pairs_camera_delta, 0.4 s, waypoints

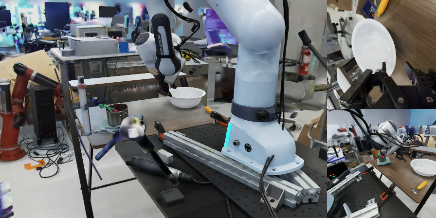R 41 -87 1398, 37 55 75, -45 81 -38, 44. Camera 493, 0 -94 -33

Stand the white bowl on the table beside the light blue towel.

position x=+18 y=+29 z=+36 rotation rx=+0.0 ry=+0.1 rz=-0.3 grip=-1
